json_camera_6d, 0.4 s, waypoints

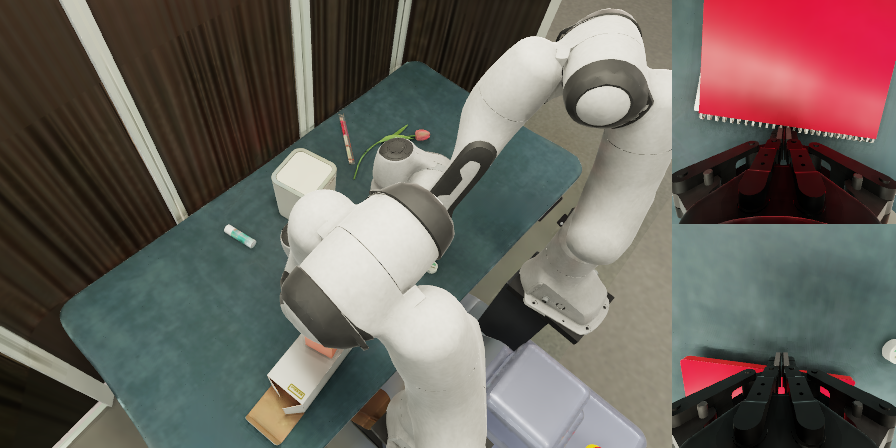R 123 27 1236, -1 56 83, 85 44 -29, 1. L -15 151 1184, 18 41 89, 82 43 -37, 1. Camera 1107, 0 -53 -85
{"right": {"position": [0.123, 0.027, 1.236], "rotation": [0.526, -0.698, 0.485, 0.850, 0.441, -0.288], "gripper": 0.001}, "left": {"position": [-0.015, 0.151, 1.184], "rotation": [0.540, -0.800, 0.262, 0.822, 0.434, -0.369], "gripper": 0.001}}

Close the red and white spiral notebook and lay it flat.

{"right": {"position": [0.123, 0.033, 1.244], "rotation": [0.525, -0.698, 0.487, 0.851, 0.439, -0.289], "gripper": 0.000}, "left": {"position": [-0.020, 0.149, 1.180], "rotation": [0.525, -0.809, 0.264, 0.833, 0.424, -0.355], "gripper": 0.000}}
